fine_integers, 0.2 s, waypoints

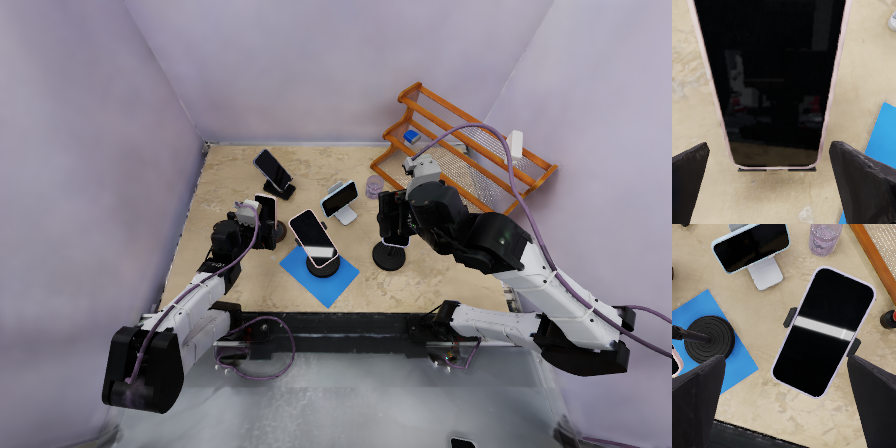R 217 -136 327, 81 23 -53, 26 -97 -3, 89. L 293 245 96, 87 -24 -44, -25 -97 3, 88. Camera -108 12 855, 48 0 -88, 0 -100 1
21666,-13567,32734,-26049,-3196,-14332,8905,29299,24530,9589,25165,-2936,15713,8820

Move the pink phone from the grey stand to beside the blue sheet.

20862,-9975,31788,-25265,-3757,-14397,8920,30902,23922,10489,24605,-2843,16460,8920
